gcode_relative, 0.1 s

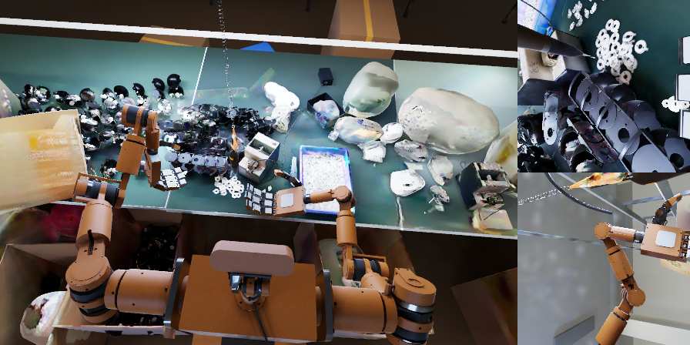R 511 -38 195, 18 44 88, 76 -63 15, 100, tips -131 -36 144, -207 -150 122, -186 -182 119, -157 -207 107. L 608 384 179, 61 -77 -22, -68 -35 -65, 88, tips -133 49 137, -180 149 124, -153 175 124, -127 200 113. Camera -100 -12 1269, 52 2 -86, 8 -100 2

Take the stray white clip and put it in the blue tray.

T1 G91 G1 X0.0 Y0.0 Z0.0 A0.0 B0.0 C0.0 S99.7
T2 G91 G1 X-0.5 Y-8.3 Z-0.8 A-2.3 B0.2 C2.2 S87.4
